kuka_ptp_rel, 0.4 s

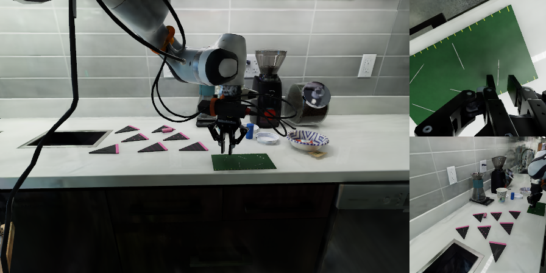R joints -1 38 9 -87 -8 125 -20, 703 72 33, -1 -1 -100, -52 85 0, 22. Camera 261 -426 351, 53 76 -38, 82 -58 0

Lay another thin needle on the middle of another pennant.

PTP_REL {A1 0.27, A2 -0.03, A3 -0.31, A4 -0.02, A5 0.22, A6 0.01, A7 -0.11}
